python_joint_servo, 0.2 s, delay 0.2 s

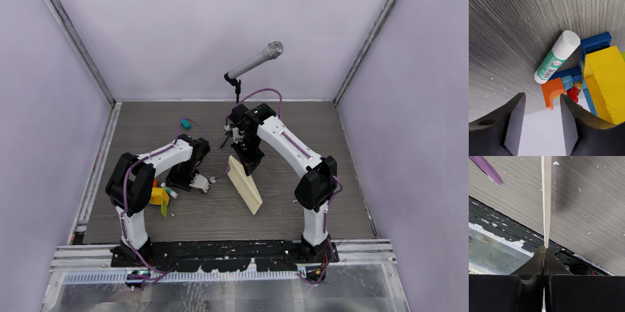R joints 36 113 112 -89 -12 6, 249 -76 177, -12 18 -98, 49 -84 -22, 1. L joints -33 110 77 -73 -13 75, 270 216 58, -12 33 -94, -93 30 23, 40. Camera -145 -3 951, 51 -3 -86, -2 -100 2
right.servo_j([0.622, 1.966, 1.958, -1.551, -0.212, 0.107])
right.gripper.move(0.001)
left.servo_j([-0.572, 1.926, 1.343, -1.275, -0.224, 1.313])
left.gripper.move(0.040)

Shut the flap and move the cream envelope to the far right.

right.servo_j([0.489, 1.991, 2.034, -1.523, 0.156, -0.076])
right.gripper.move(0.000)
